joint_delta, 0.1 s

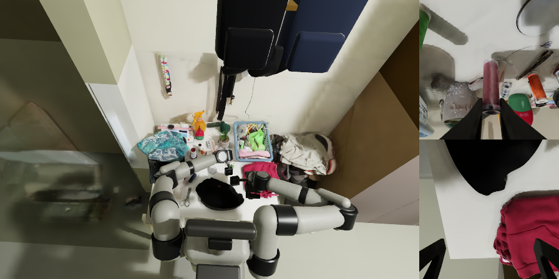R joints -55 72 -75 -142 -6 58 -58, 301 -181 148, -1 0 -100, 100 -2 -1, 89. L joints -47 9 -65 -79 -75 -10 -78, 529 -46 83, 46 22 -86, -26 96 10, 17. Camera -140 40 1215, 57 -1 -82, 2 -100 3

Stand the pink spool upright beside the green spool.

L509512480468508538503486
